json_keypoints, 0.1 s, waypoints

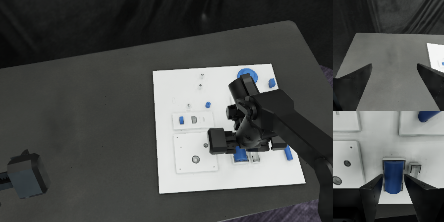R 347 -249 34, 0 0 -100, -18 -98 0, 39. L 357 241 291, 77 -2 -64, -1 -100 2, 86. Camera 152 -6 749, 44 -10 -89, -25 -97 -1
{"right": {"points": [346.7, -248.4, 153.9, 352.4, -219.8, 33.8, 341.5, -278.0, 34.0]}, "left": {"points": [264.4, 243.4, 367.6, 356.1, 187.8, 292.0, 357.5, 293.8, 290.2]}}

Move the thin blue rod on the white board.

{"right": {"points": [348.1, -250.1, 170.3, 353.3, -219.7, 50.5, 342.8, -278.3, 50.0]}}
